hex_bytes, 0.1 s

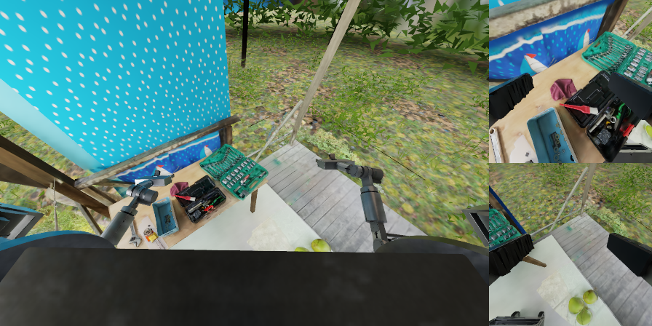R 521 806 643, 2 67 74, 100 -3 0, 96. L -522 876 570, 2 69 73, 100 -3 0, 96. Base. Camera 1226, 0 79 61, 100 0 0

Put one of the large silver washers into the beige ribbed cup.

80080080080080080000480080080080080080000483D7F37E4
